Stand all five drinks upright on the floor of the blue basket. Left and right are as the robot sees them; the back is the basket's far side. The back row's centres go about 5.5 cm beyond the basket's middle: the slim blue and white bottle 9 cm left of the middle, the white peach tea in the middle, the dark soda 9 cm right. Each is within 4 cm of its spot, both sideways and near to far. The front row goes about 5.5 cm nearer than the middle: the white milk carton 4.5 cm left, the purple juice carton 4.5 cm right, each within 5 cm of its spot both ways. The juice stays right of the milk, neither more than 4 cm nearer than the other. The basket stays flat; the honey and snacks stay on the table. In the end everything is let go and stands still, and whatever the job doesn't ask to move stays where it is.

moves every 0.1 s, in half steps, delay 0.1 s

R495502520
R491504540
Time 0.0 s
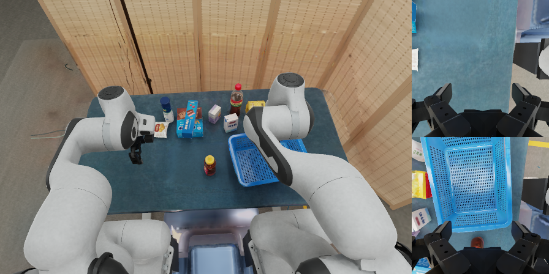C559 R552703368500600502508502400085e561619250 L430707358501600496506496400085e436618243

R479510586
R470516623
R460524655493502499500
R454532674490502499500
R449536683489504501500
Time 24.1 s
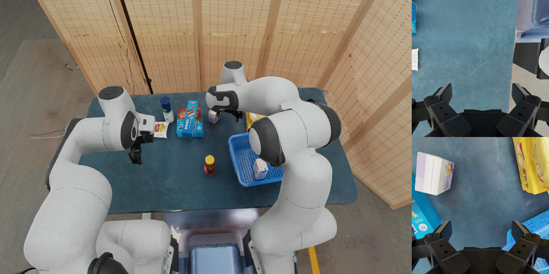C559 R515747429498600496592501460085e547627332 L430707358501600496506496400085e436618243

R426508619505536497500
R435508606504532496500
R455506578501526496500
R471504557500520497500
R485494532499514499500
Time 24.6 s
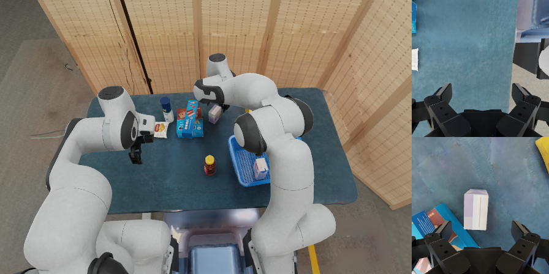C559 R503752448499600501584501446085e541639344 L430707358501600496506496400085e436618243

R494484516499510499500
R500476506499508499500
R501472499499506499500
R501472496499506499500
R500474494499506499500
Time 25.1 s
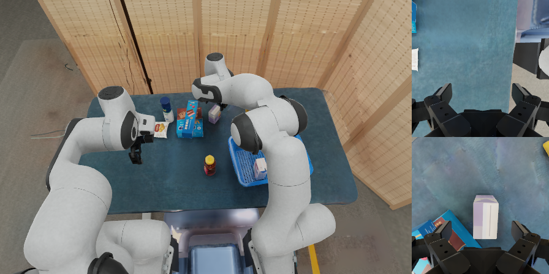C559 R502754450500600501583501444085e539642347 L430707358501600496506496400085e436618243

R500476494
R501480493
R501486493
R501492493
R501500493
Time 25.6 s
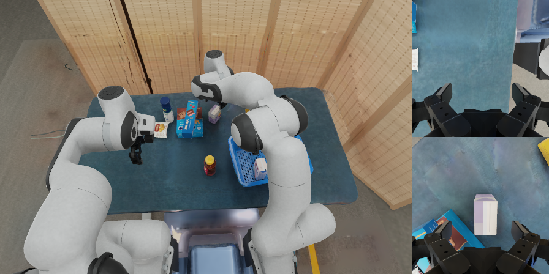C559 R502750450500600501581500442085e539642346 L430707358501600496506496400085e436618243

R501504493
R501506493
R500504494
R501502496
hold
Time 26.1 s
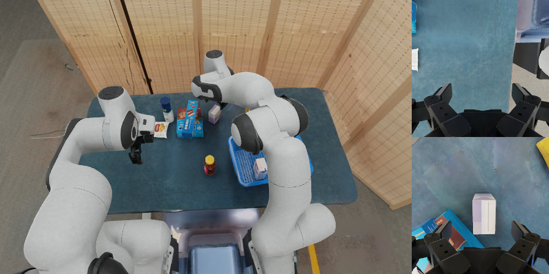C559 R502751450500600500581500442085e539641346 L430707358501600496506496400085e436618243

hold
hold
hold
hold
hold
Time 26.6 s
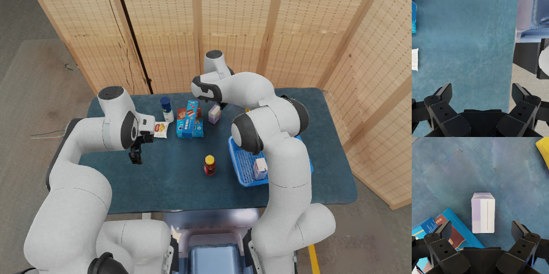C559 R502750449500600500582500442085e539641345 L430707358501600496506496400085e436618243

hold
hold
hold
hold
R503524500
R503548497
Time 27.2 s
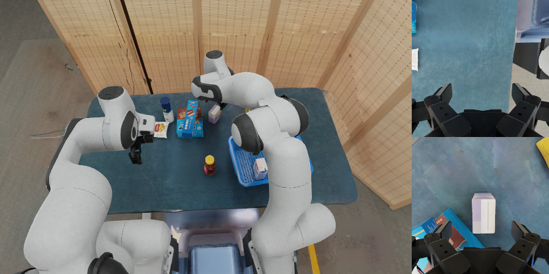C559 R502750449500600501582500442085e539641345 L430707358501600496506496400085e436618243

R504568496
R504580498
R500574503
R499564507
R498540511
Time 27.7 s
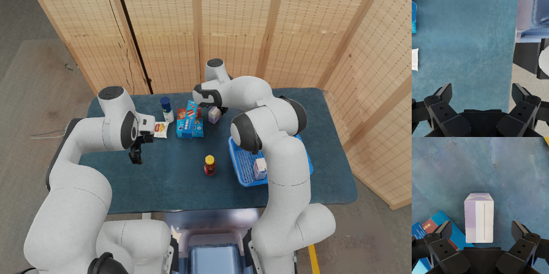C559 R503760447500600501582500442085e539643347 L430707358501600496506496400085e436618243

R498522511
R498512511500500500460
R498508511500500500460
R498508511500500500460
R498508511499500501460
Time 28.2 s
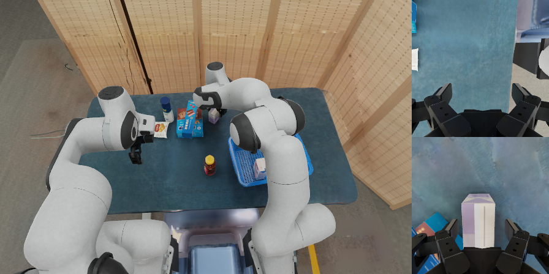C559 R503764447500600500582500442052e539645348 L430707358501600496506496400085e436618243

R498508511499500501460
R499508513499500501460
R499508513500500500462
R499508513500500500462
R499508510499500499462
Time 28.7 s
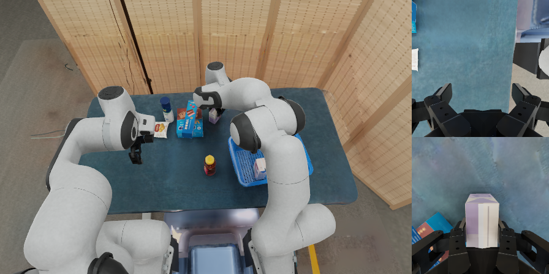C559 R503764447500600500582501442038e539645348 L430707358501600496506496400085e436618243

R499508510
R502508507
R500508506
R501508501
R503508500
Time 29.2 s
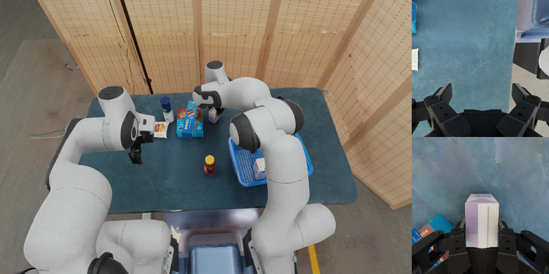C559 R503764449500600500582500442037e539646349 L430707358501600496506496400085e436618243

R503508500
R503508500
R503484500
R504462498
R513428488
R521396476500502500490
R540370450500504500490
R557356425500508500490
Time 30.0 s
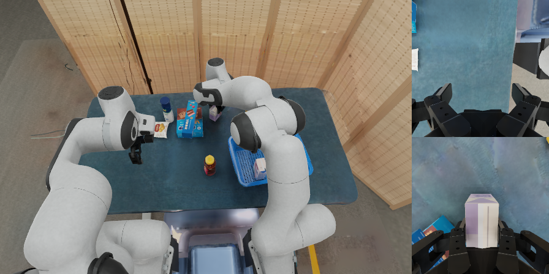C559 R504759450500600500581500441037e540644348 L430707358501600496506496400085e436618243

R580362389497512500490
R596372360497516500490
R607388341497518500490
R612400329499520501490
R612406327497522503490
